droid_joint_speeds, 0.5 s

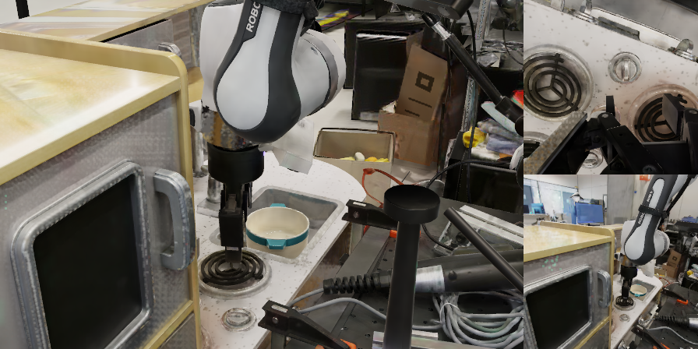R joints -2 34 -1 -134 -1 169 -26, 496 -30 134, 1 0 -100, -41 91 0, 50. Camera 90 635 626, 43 -79 -44, -88 -48 0

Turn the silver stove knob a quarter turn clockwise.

[0.00, 0.01, 0.00, 0.01, 0.00, 0.01, 0.00, 0.43]
